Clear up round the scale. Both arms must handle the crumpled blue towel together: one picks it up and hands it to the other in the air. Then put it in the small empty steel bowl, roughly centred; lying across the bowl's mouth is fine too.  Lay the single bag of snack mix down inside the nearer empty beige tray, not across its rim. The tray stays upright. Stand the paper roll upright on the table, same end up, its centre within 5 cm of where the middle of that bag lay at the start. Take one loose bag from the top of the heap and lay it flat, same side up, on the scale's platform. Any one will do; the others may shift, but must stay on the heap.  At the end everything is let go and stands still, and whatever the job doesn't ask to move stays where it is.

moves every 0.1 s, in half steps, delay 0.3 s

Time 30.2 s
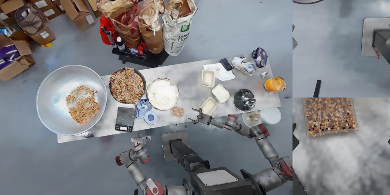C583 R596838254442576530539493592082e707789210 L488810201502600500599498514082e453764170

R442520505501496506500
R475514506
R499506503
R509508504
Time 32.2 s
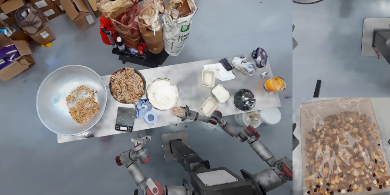C583 R578857259435571525540504592082e692789204 L488810201502600500599498514082e453764170

R499520498500500500460
R498504497500500500460
R499500498500500500460
R500500500500500500460
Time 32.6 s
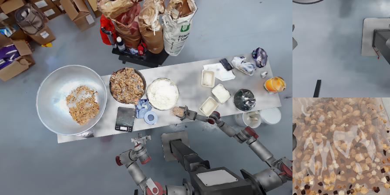C583 R578864259435572525540504592072e690789202 L488810201502600500599498514082e453764170

R500500500500500500460
R500500500500500500460
hold
hold
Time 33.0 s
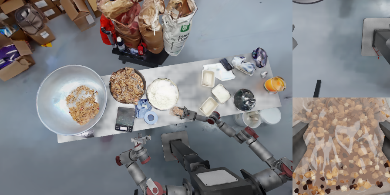C583 R578864259435572525540504592061e691790202 L488810201502600500599498514082e453764170

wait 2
R517478501
R534456505
R566434516502502499490
R585414516500506500490
R595430522500526500490
R602456525499546498490
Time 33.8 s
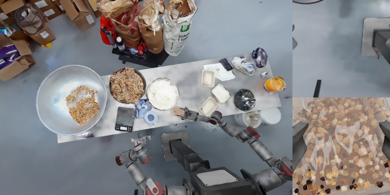C583 R585852258434571525540505591061e699792203 L488810201502600500599498514082e453764170

R592478517501552497490
R578496513499556498490
R572502510497556499490
R566498505496554500490
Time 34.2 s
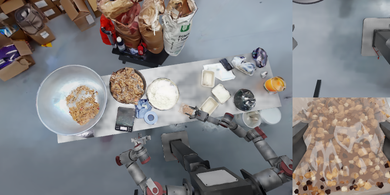C583 R603843263444572542565507576061e709795201 L488810201502600500599498514082e453764170

R566498505497556499490
R565494507498556501490
R564494506497554499490
R564494506496556500490
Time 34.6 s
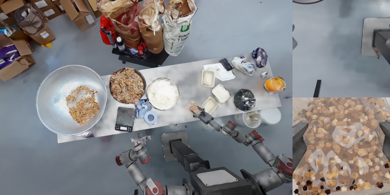C583 R619843266467573559591509540061e705799193 L488810201502600500599498514082e453764170

R561492505497556502490
R562492507497556499490
R562492507497556499490
R561492508497556502490
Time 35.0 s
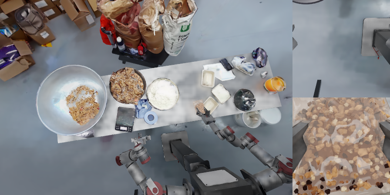C583 R636842268497575566599511492061e693798188 L488810201502600500599498514082e453764170

R563492508497556502490e461464535
R563490508496554500490e464458545
R563498511497552499490
R560508510498554501490
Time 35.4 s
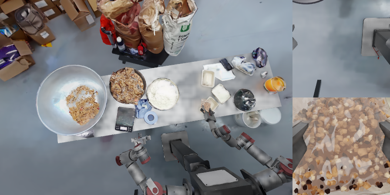C583 R649842269521577560588511455061e684793190 L488810201502600500599498514082e453764170

R534532505497530499490
R508546505499506498490
R500530500
R501508497e504500507
